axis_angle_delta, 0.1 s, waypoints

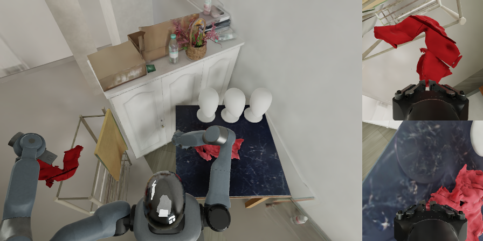R 529 -174 46, 23 -39 -89, 48 -75 45, 9. L 276 649 475, 21 50 -84, -93 38 -1, 9. Camera -109 -36 1384, 55 -3 -83, -2 -100 2

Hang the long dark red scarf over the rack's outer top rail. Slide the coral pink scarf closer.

right position: 0.0 0.0 -0.1; rotation: 0.49 -0.19 -0.85 0.1; gripper: 0.0
left position: 0.1 -0.9 -8.4; rotation: 0.70 -0.49 -0.52 3.6; gripper: 0.0
